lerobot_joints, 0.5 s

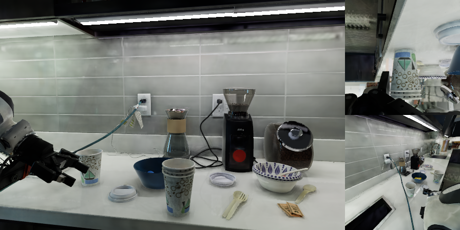R joints -26 -34 87 -159 -52 144 137, 349 209 92, 74 -44 -50, 50 87 -1, 84. Camera 271 -414 319, 51 86 -10, 86 -51 -1
{"j1.pos": -25.6, "j2.pos": -33.7, "j3.pos": 87.1, "j4.pos": -159.1, "j5.pos": -51.8, "j6.pos": 144.4, "j7.pos": 137.3, "grip.pos": 100}

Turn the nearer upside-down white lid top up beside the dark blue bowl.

{"j1.pos": -25.7, "j2.pos": -34.2, "j3.pos": 87.1, "j4.pos": -159.0, "j5.pos": -51.9, "j6.pos": 144.6, "j7.pos": 137.4, "grip.pos": 100}
